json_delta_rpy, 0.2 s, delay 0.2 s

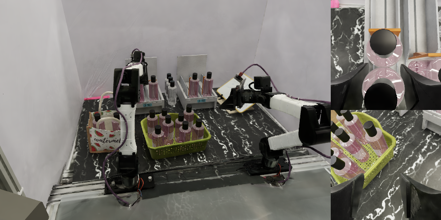R 247 -168 197, 58 77 -26, 73 -64 -25, 60. L 542 228 195, 82 3 -57, 4 -100 -1, 50. Camera -653 264 776, 83 -14 -54, -16 -99 0

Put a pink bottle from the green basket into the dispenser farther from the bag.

{"right": {"position": {"x": -10.4, "y": 22.4, "z": 10.9}, "rotation": {"roll": -3.6, "pitch": -0.6, "yaw": 4.6}}, "left": {"position": {"x": 10.4, "y": 0.0, "z": -3.1}, "rotation": {"roll": -0.1, "pitch": -0.2, "yaw": 0.2}, "grip": 0.09}}
